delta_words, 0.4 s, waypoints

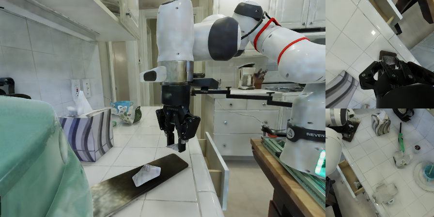R 32 188 397, 0 100 0, 65 0 -76, 40. Camera 450, -1 21 98, 100 2 0

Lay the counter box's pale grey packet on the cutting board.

R left 3 down 22 near 5 cw 1 close 20
